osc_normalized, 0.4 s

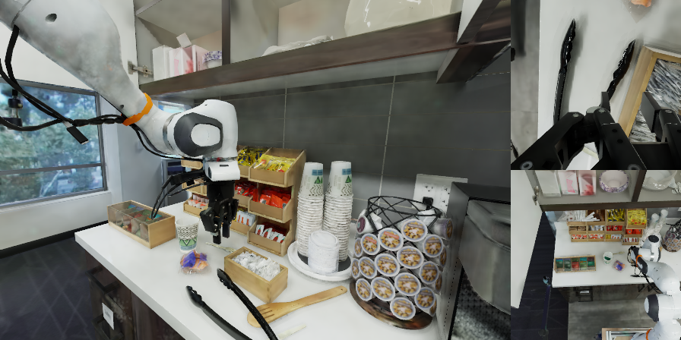R 588 -32 166, 1 0 -100, 99 16 1, 36. Camera 222 -412 435, 79 59 -16, 60 -80 2

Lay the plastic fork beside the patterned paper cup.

[0.001, -0.001, 0.001, 0.000, 0.000, 0.000, 0.19]
